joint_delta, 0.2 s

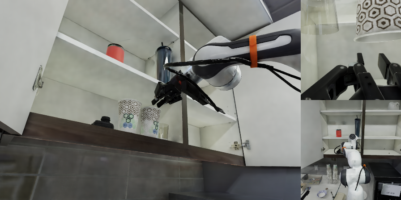R joints 10 -4 -3 -85 -2 147 6, 704 75 812, 91 9 -41, -6 99 8, 29. Camera 207 505 542, 72 -57 40, -63 -77 4

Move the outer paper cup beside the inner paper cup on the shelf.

R497484501479483507512499
